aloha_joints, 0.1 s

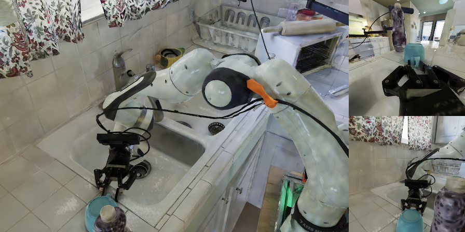R joints -15 53 9 -87 59 81 39, 569 182 12, -34 94 -9, 94 34 0, 37. Camera 194 579 733, 30 -72 -62, -92 -39 0
[-0.257, 0.929, 0.159, -1.517, 1.032, 1.416, 0.680, 0.42]

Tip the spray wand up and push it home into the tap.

[-0.259, 0.922, 0.163, -1.520, 1.043, 1.418, 0.683, 0.42]
